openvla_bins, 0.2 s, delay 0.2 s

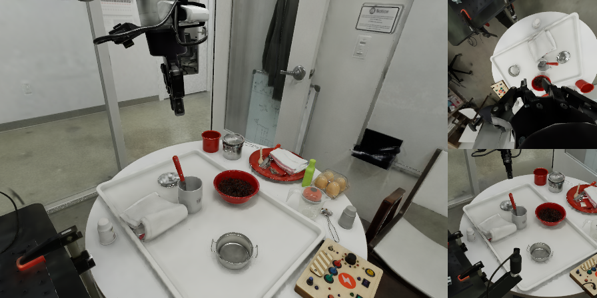R -105 -93 549, 7 90 44, -33 -39 86, 41. Camera 588, 5 -87 -50

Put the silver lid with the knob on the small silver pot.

123 126 142 128 135 133 127
